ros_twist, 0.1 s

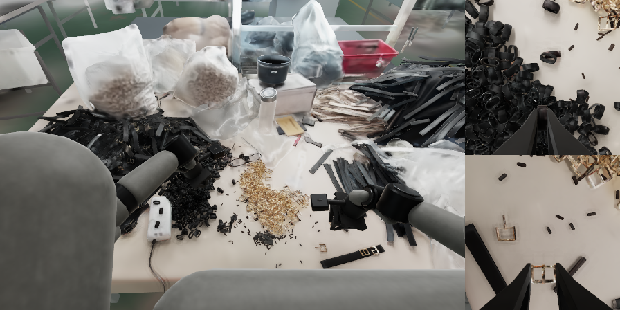R 389 -240 67, 2 18 -98, 99 -12 0, 22. L 525 153 84, 19 -24 -95, -78 -62 0, 9. Base. Camera 63 61 690, 70 0 -72, 0 -100 1

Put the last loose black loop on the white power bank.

right_twist: {linear: {x: -0.174, y: -0.160, z: -0.013}, angular: {x: -0.07, y: 0.00, z: 0.88}}
right_gripper: {position: 0.011}
left_twist: {linear: {x: -0.194, y: 0.171, z: -0.023}, angular: {x: 0.13, y: 0.14, z: -0.27}}
left_gripper: {position: 0.003}
cmd_vel: {linear: {x: 0.000, y: 0.000}, angular: {z: 0.00}}
